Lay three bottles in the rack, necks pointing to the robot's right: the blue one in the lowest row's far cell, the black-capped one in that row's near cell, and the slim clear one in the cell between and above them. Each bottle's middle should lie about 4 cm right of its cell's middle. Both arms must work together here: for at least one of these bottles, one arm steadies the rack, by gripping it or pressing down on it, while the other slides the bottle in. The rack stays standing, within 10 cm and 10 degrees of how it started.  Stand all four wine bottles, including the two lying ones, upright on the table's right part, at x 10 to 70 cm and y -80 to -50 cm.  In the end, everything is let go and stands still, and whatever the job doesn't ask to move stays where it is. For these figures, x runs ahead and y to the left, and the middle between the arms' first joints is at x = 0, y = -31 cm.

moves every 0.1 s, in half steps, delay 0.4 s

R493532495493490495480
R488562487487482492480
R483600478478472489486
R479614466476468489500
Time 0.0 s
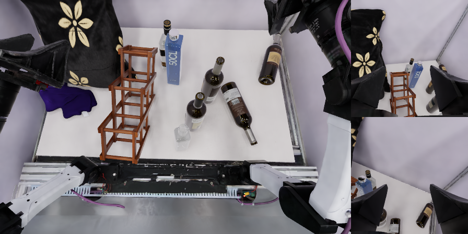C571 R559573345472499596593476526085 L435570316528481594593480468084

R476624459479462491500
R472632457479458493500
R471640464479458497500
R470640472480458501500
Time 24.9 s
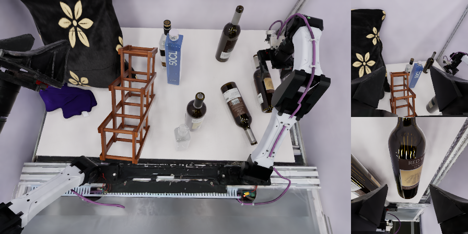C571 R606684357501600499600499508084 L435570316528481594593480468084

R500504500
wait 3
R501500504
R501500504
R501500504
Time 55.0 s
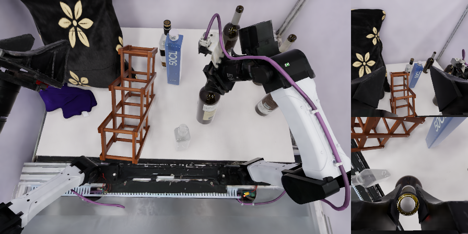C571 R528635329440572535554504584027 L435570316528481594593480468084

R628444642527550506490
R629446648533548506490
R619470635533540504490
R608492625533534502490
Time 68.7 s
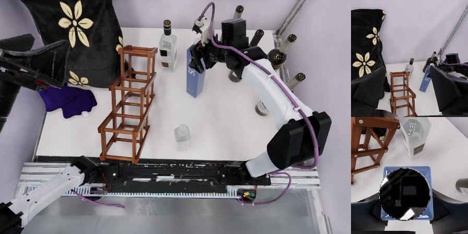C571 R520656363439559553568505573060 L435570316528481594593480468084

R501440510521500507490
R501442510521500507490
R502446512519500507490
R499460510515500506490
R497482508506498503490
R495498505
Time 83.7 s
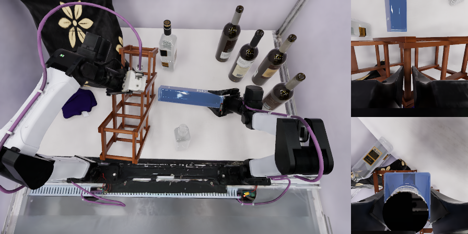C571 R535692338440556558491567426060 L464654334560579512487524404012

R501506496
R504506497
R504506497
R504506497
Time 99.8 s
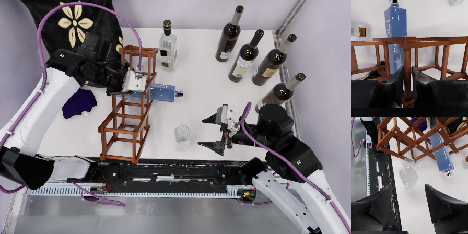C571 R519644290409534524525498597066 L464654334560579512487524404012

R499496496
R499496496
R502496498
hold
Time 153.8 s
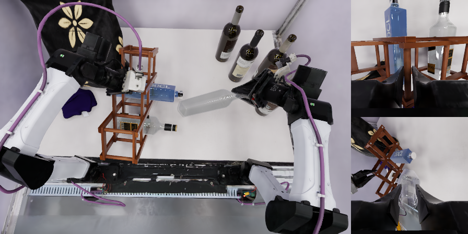C571 R550651322445555563556580479028 L464654334560579512487524404012

R467504492500502563490
R469498506501496554490
R470494514503492550490
R471488526504492542490
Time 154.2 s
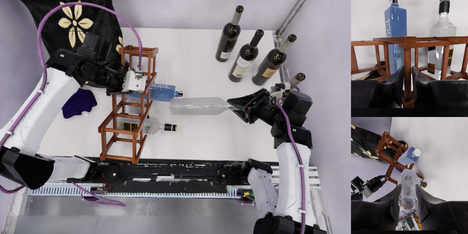C571 R547661317442545568526589464028 L464654334560579512487524404012

R470486532505490534490
R466482533506488527490
R468480533505490524490
R467470525509492519490
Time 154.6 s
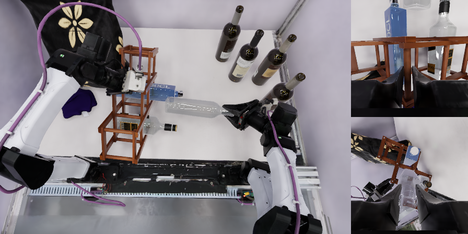C571 R544672316438539568503588452028 L464654334560579512487524404012

R468460518512496513490
R468452516515498510490
R468452515517498510490
R471452512517498508490
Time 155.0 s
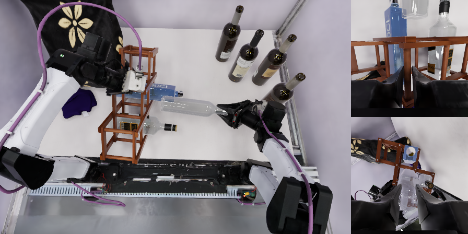C571 R540678319432538562495583444028 L464654334560579512487524404012

R473450510519494507490
R484448512519496507490
R490448514519496507490
R494448515519498507490
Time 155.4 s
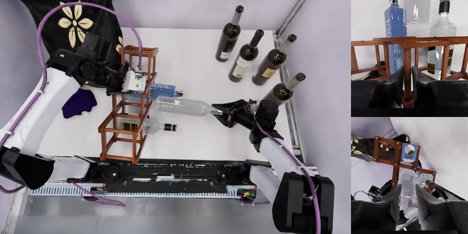C571 R535678319430539561495581442028 L464654334560579512487524404012

R496448513519498507490
R494448513519498507490
R494448513519496509490
R494448513519496507490
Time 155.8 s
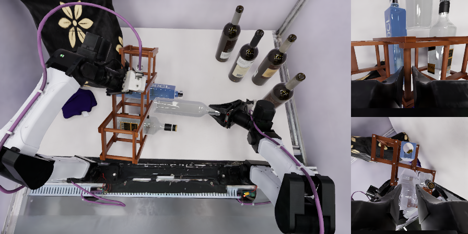C571 R533679319430539560496581442028 L464654334560579512487524404012

R495454509519496505490
R495462505517496504490
R495470505512494502490
R496482503506496501490
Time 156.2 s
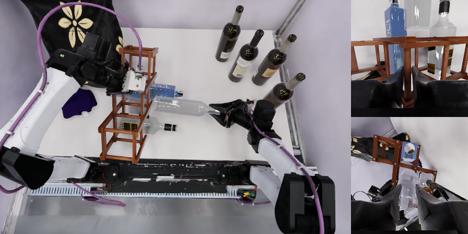C571 R533678320430538561494582443028 L464654334560579512487524404012

R498494502
hold
R502508500
R502508500
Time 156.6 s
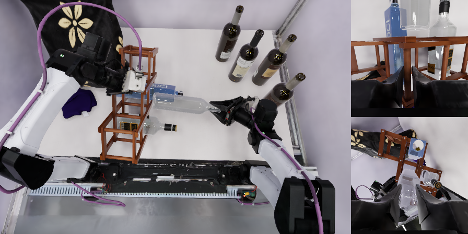C571 R532673321428532562493586449028 L464654334560579512487524404012

R502508500
R502508500
R502508500
R502508500
R502508500
R502506502
R500506502
R500504502
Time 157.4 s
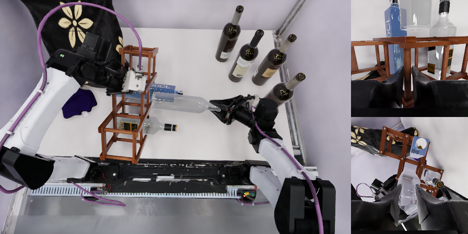C571 R532672321428530562493586450028 L464654334560579512487524404012

R500504502
R502502502
R499508504494504501490
R497512506488508502490
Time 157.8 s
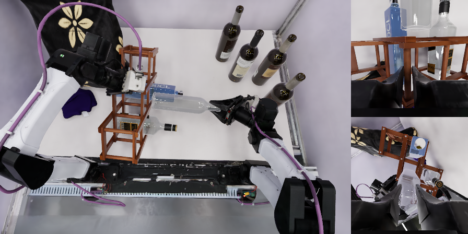C571 R532672321428531562493586449028 L464654334560579512487524404012

R495512507488508502490
R495506507490508501490
R495502509496508501490
R493498511498508500490
R494494513502508502490
R492488513504508501490
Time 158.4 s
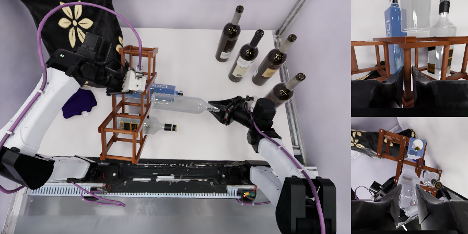C571 R531674321429534562494584447028 L464654334560579512487524404012

R492482515506506503490
R492480513508506503490
R490476514509506505490
R488474516509506505490
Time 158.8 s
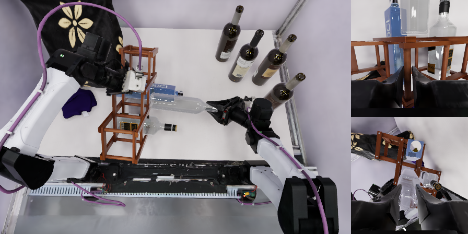C571 R530675321430536562494583445028 L464654334560579512487524404012

R490474514509506505490
R490474515511506505490
R490470515513506504490
R492470517513506504490
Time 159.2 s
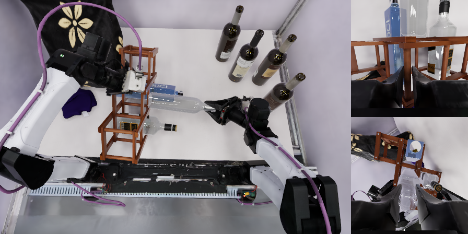C571 R528675322431537562494583445028 L464654334560579512487524404012

R490468517513506506490
R491468519513506506490
R489464522513506506490
R487464522515506508490
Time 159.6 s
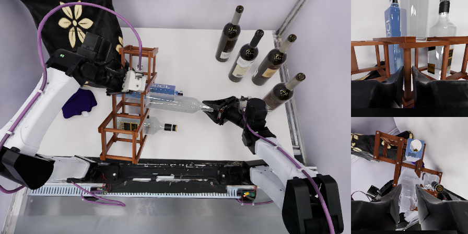C571 R526675322431537562495583445028 L464654334560579512487524404012

R487460524515506508490
R485456526517506508490
R488454528517506508490
R486452528519506507490
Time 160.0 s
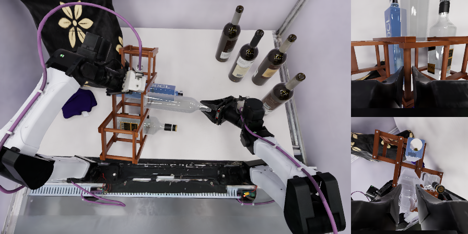C571 R524675322431537562495583445028 L464654334560579512487524404012

R491454525517506508490
R491456523517506508490
R489456524517506510490
R485456524517506510490
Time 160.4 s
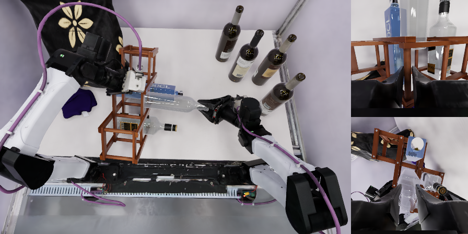C571 R521674323431536562495584446028 L464654334560579512487524404012

R483454525517506510490
R483450525517506510490
R483448526519506509490
R484448528520506511490
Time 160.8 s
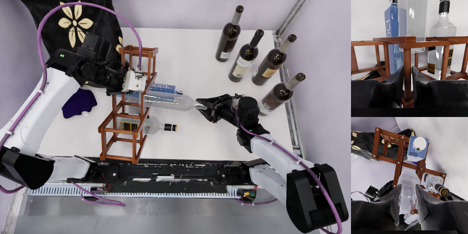C571 R519674324431536563495584446028 L464654334560579512487524404012

R489452526518508512490
R489452526518508512490
R489448524518508512490
R485448524520506511490
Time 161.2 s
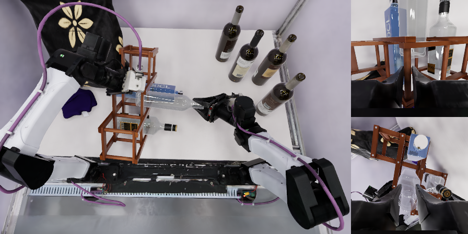C571 R517673324430535562495584447028 L464654334560579512487524404012

R483446525520506511490
R483446525520508511490
R483446526520508511490
R483444526520508513490
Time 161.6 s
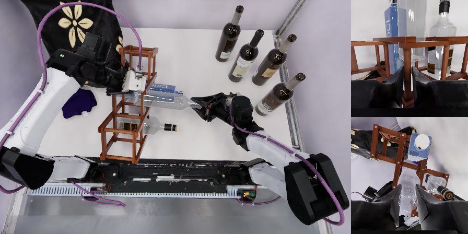C571 R515674325430535562494584447028 L464654334560579512487524404012

R490446528520508513490
R489446526518508514490
R487444524518508514490
R483442525518508514490
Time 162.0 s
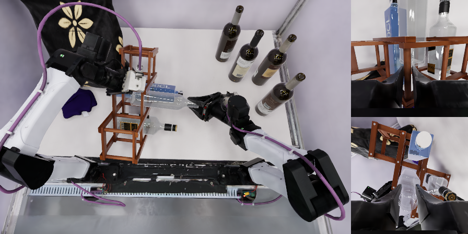C571 R512673325430534562495585447028 L464654334560579512487524404012

R481440523520508513490
R481442525520510515490
R483442525518510516490
R485442526518510516490
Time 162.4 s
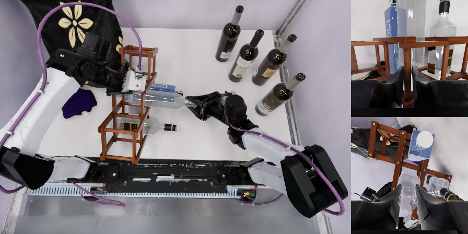C571 R510673326430534562495585447028 L464654334560579512487524404012

R485440526518510516490
R483438526520510515490
R481438527518508516490
R481440525518508516490
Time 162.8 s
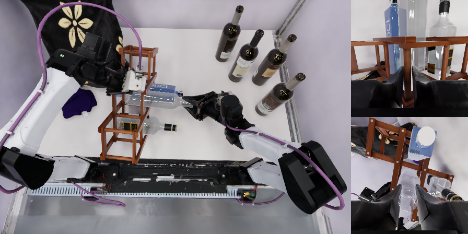C571 R506673326430534562495585447028 L464654334560579512487524404012

R483438526519508518490
R483440525519510518490
R483440525519510518490
R481436525519510518490
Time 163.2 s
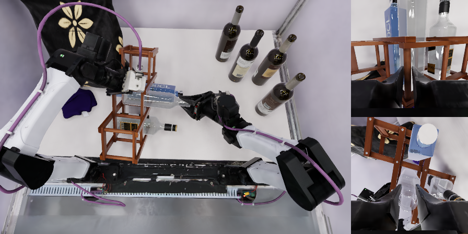C571 R504673326430534562495585447028 L464654334560579512487524404012

R481434527521510517490
R481432527521510519490
R481432527521510519490
R481434525519510520490
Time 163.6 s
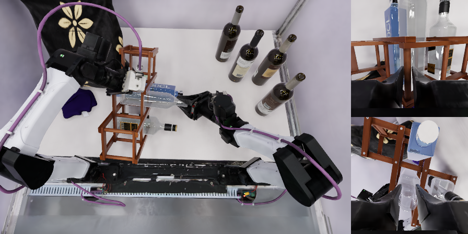C571 R501674326430535562495584447028 L464654334560579512487524404012

R481432527519508520490
R483430526519508520490
R485434524519508520490
R485440522519508520490
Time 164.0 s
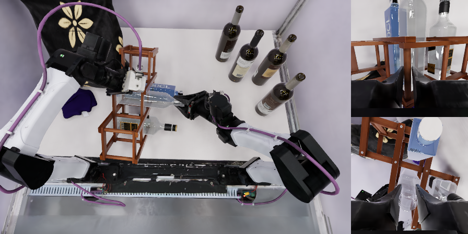C571 R498674327430535562495585447028 L464654334560579512487524404012

R483446521519508518490
R483448521517508518490
R483444523517508518490
R483440523519508520490
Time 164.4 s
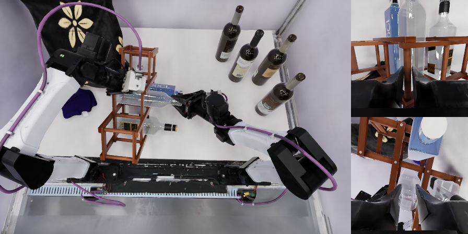C571 R496674327430535562495584447028 L464654334560579512487524404012

R483438525519508520490
R483440523519508520490
R485440522519508520490
R489446520517506518490
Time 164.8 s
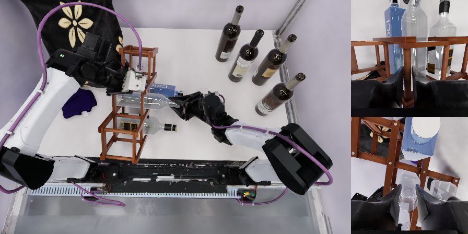C571 R494676326430537561496584445028 L464654334560579512487524404012

R492450517514506516490
R494456515512506515490
R496462513512504515490
R495466511510504513490
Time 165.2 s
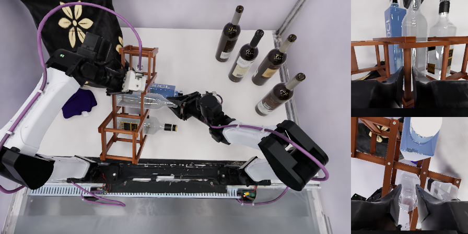C571 R492677327429536561496584445028 L464654334560579512487524404012

R495472511510504511490
R495476509509502509490
R495482507507502509490
R495486505507502507490
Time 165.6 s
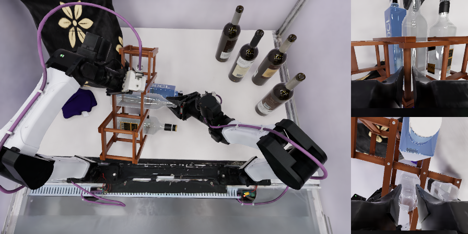C571 R491677327429536561496583445028 L464654334560579512487524404012

R496490503505502505490
R496496501505500503490
R498500500
hold
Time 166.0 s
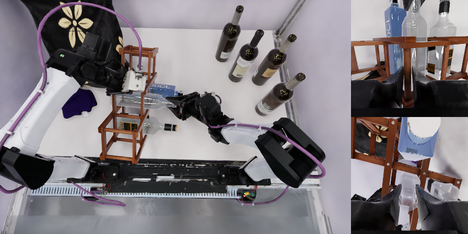C571 R491677327429536561495583445028 L464654334560579512487524404012

hold
hold
hold
R502496500
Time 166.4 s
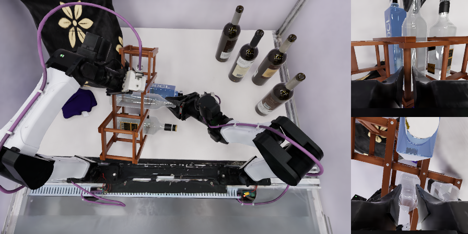C571 R490678327428535560494583444028 L464654334560579512487524404012

R502496500
R502496500
R502496500
R502496500
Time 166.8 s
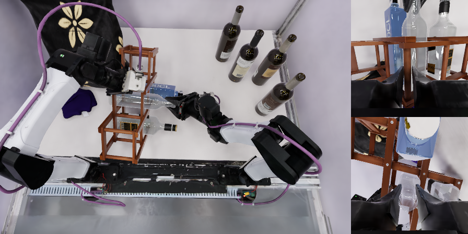C571 R490678327428535560494583445028 L464654334560579512487524404012

hold
hold
hold
hold
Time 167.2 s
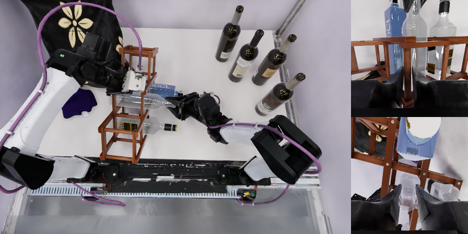C571 R490678327428534561494584446028 L464654334560579512487524404012

R500498500498500500530
R500498500498500500530
R500498500498500500528
R504512499495500495500
R506520497493502493500
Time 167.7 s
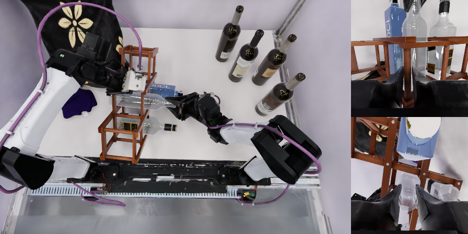C571 R490678327428534561494584446028 L464654334560579512487524404012

R506520497493502493500
R506520499493502493500
R524530481488500487500 L500500502502498500539
R540540464484498484500 L500500502500498502539
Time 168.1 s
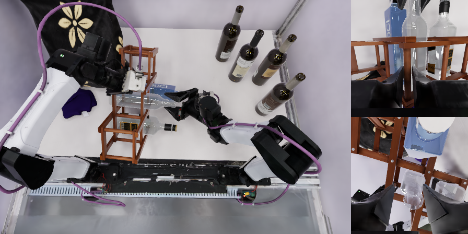C571 R489675327427530562491585448057 L464654334560579512487524404012

R552530455486498486500 L500500500500500500535
R556524450488498487500 L502490502
R553524456488500487500 L504486501505502495500
R551524459488502487500 L506484501505502495500
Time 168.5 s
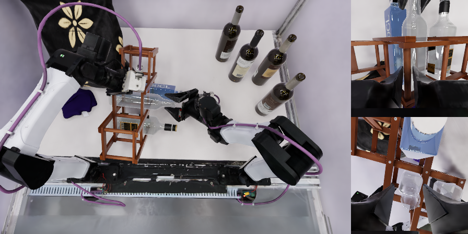C571 R490676326427533561493584446057 L464655334560579511488523403031

R539514462488504489528 L486464486501506496500
R530504466488506489528 L465442468499508496500
R519486465491506491520 L446422457499510496500
R515478462491506491500 L434412446501510494500
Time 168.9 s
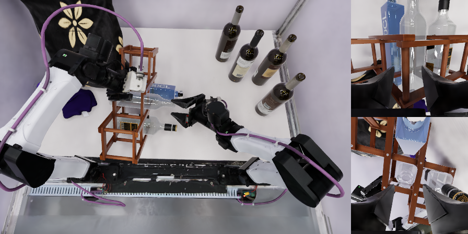C571 R497674319428536559495582444057 L463657334558581510488521403050

R507472465497502494500 L433422435503508494500
R503462477502502500500 L435436426503508494500
R501480494 L451454440505506495500
R501496504 L467466462505502495500
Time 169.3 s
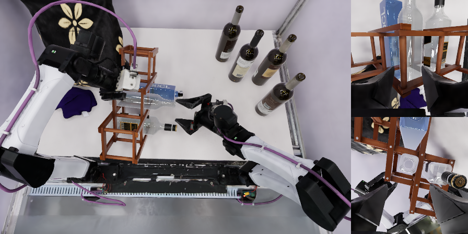C571 R500669313428536559495582444084 L458651332558581509488520403050

R501506508497504496500 L485476482505502495500
R501506510497504496500 L497484494503502495500
R499504510 L504486497503504495500
R499502510 L506486497503504495500
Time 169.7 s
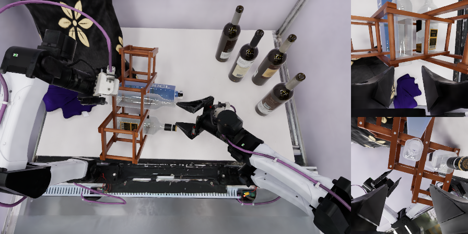C571 R501663308426533559494584446084 L447643324558581512488522403050

R499502510 L506484497503504495500
R499504508 L506484499503504495500
R501506506 L506486499503502495500
R501504504 L504492499
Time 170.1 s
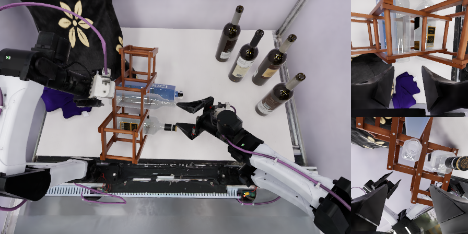C571 R501663308427534559495583445084 L445643323558581512489522403050

hold
hold
hold
hold
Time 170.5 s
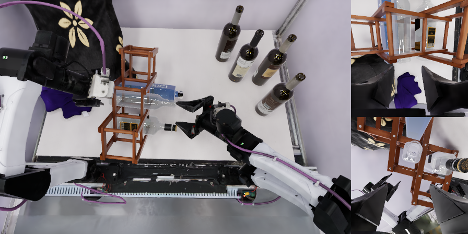C571 R500664309428535560495583445084 L446641323559580512488524404050

hold
hold
hold
hold
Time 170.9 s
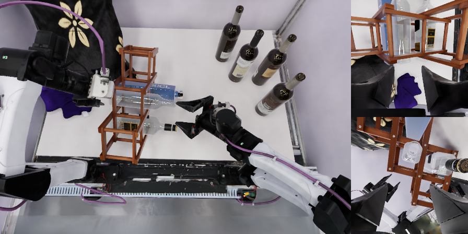C571 R500664309428535560495583445084 L446641323560579512487524404050

hold
hold
hold
hold
